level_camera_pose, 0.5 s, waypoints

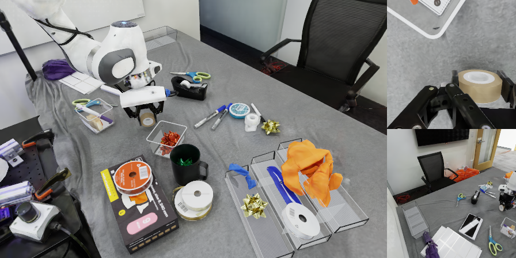R -194 567 677, 0 100 3, -98 1 -20, 52. Camera 609, -4 67 74, 100 5 0
R451642419500600503402501480052

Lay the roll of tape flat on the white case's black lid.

R438627441480595523411492455012
